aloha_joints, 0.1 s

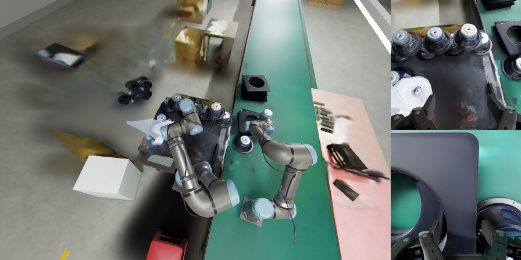R joints -69 -124 -88 -55 94 99, 677 -150 61, 1 5 -100, -98 -21 -2, 75. L joints -47 -54 -110 -84 72 41, 375 337 438, 49 1 -87, -1 -100 -2, 87. Camera -263 91 1304, 51 19 -84, 37 -93 1
[-0.816, -0.937, -1.917, -1.475, 1.265, 0.708, 1.00, -1.208, -2.166, -1.542, -0.960, 1.634, 1.720, 0.86]

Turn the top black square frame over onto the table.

[-0.816, -0.937, -1.917, -1.475, 1.265, 0.708, 1.00, -1.208, -2.166, -1.543, -0.960, 1.634, 1.720, 0.41]
